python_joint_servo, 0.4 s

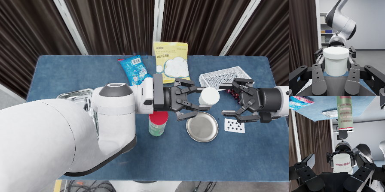R joints -29 12 -1 -132 64 81 -8, 441 -231 273, 6 99 -14, -99 7 8, 85. L joints -17 8 -7 -138 -111 105 104, 430 -165 302, 4 -100 -1, -100 -4 0, 44. Camera 200 -1 863, 39 3 -92, 3 -100 -2
right.servo_j([-0.499, 0.207, -0.026, -2.303, 1.113, 1.411, -0.138])
right.gripper.move(0.085)
left.servo_j([-0.288, 0.138, -0.122, -2.409, -1.937, 1.836, 1.813])
left.gripper.move(0.044)

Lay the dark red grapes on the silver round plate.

right.servo_j([-0.501, 0.076, -0.064, -2.386, 1.088, 1.692, 0.115])
left.servo_j([-0.234, 0.108, -0.051, -2.498, -1.844, 1.733, 1.843])
left.gripper.move(0.004)
